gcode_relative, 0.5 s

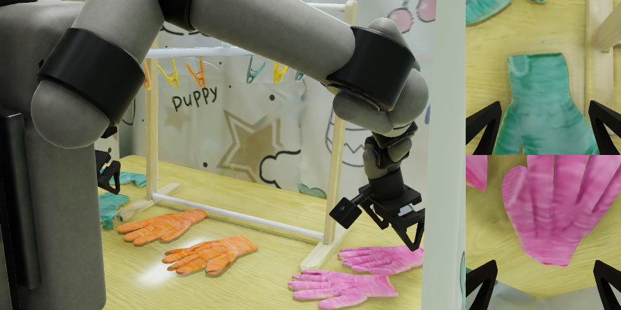R 494 -331 60, 25 -20 -95, 60 80 -1, 89. L 371 290 54, 55 5 -83, 9 -100 0, 79. Camera -452 -602 532, 79 52 -33, 55 -83 0

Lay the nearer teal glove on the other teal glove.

T1 G91 G1 X23.0 Y-13.0 Z-18.1 A0.3 B-0.2 C0.3 S90.0
T2 G91 G1 X27.1 Y8.0 Z-15.8 A0.9 B-0.6 C2.8 S80.6
